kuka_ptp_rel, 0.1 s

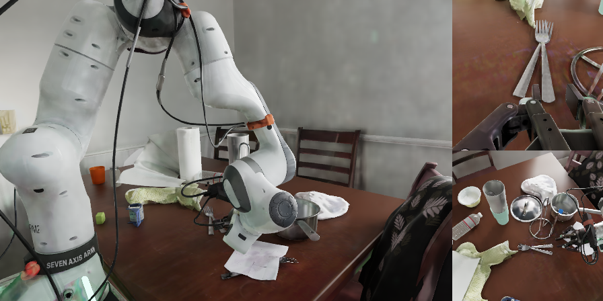R joints -26 26 -9 -138 71 109 17, 417 -57 49, 31 83 -47, 93 -36 -1, 34. Camera -122 -620 443, 69 70 -21, 71 -71 -4

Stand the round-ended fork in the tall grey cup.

PTP_REL {A1 -0.03, A2 0.01, A3 0.05, A4 0.01, A5 -0.01, A6 0.02, A7 0.02}
GRIP(33.7)
